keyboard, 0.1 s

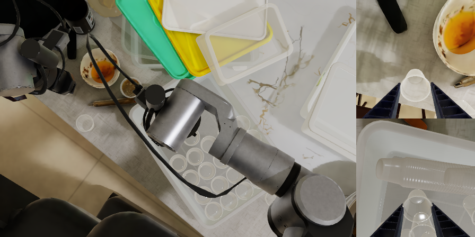R -10 922 131, -11 99 10, 65 0 76, 43. L -297 925 240, 5 99 13, 93 0 -36, 48. Camera 965, 0 99 16, 100 0 0

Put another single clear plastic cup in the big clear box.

R> z12 L> x10
